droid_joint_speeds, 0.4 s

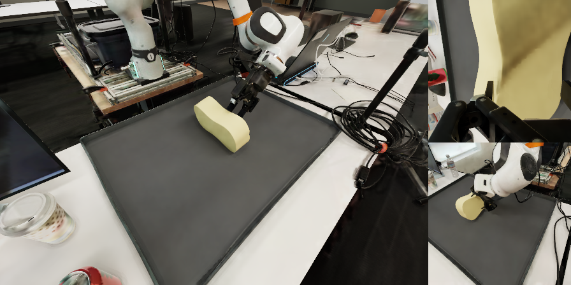R joints 32 39 -17 -102 -40 117 45, 602 15 104, -1 -75 -67, 0 67 -75, 79. Camera 923 -371 473, -51 47 -72, 67 74 1

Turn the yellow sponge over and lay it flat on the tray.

[-0.64, -0.39, 0.23, -0.34, 0.80, 0.63, -0.93, 0.00]
